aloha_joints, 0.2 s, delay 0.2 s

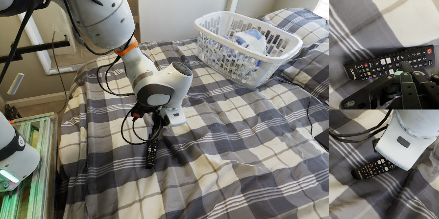R joints -18 31 15 -126 -8 142 37, 472 -18 129, -25 6 -97, 56 82 -10, 1. Camera 334 -479 787, 26 65 -71, 94 -34 3
[-0.319, 0.536, 0.255, -2.206, -0.136, 2.475, 0.652, 0.01]

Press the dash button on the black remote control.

[-0.323, 0.553, 0.281, -2.209, -0.195, 2.511, 0.503, 0.00]
